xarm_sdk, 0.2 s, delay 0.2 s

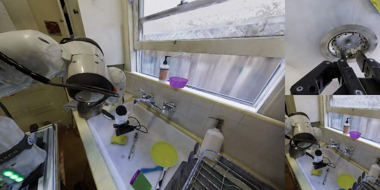R 488 120 -150, 15 44 -88, -95 30 -1, 25. Camera 239 -460 499, 58 67 -46, 76 -65 1
arm.set_servo_cartesian([488.4, 119.9, -149.6, -179.3, 27.8, -107.0])
arm.set_gripper_position(245)

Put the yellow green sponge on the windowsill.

arm.set_servo_cartesian([472.5, 86.3, -127.5, -175.1, 17.1, -87.0])
arm.set_gripper_position(658)
